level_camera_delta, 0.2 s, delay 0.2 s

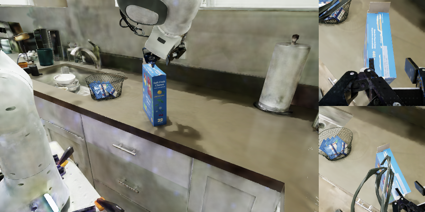R 5 171 682, -15 68 72, 96 -9 28, 50. Camera 431, 1 45 89, 100 -2 0

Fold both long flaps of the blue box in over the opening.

R506477463501500503537
